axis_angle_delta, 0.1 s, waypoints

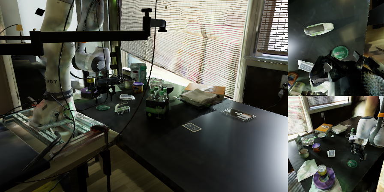R 318 68 57, 3 7 -100, -92 38 0, 88. Camera -488 -931 545, 73 60 -33, 64 -77 1

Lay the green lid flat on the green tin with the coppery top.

position: 0.6 0.3 -3.5; rotation: 0.77 -0.63 0.07 0.5
